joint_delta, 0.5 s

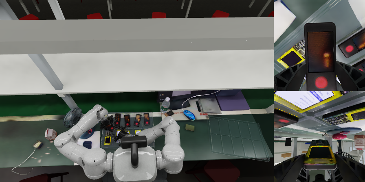R joints -30 -74 -37 -98 -116 20 47, 327 173 103, 58 74 -34, -79 62 0, 55. L joints 38 -34 -20 -98 -168 1 80, 354 208 95, -12 -15 -98, 77 -63 0, 55. Camera -135 3 1391, 55 -4 -83, -6 -100 1

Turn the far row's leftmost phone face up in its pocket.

R419545595496700623360489 L500500500499500499500515
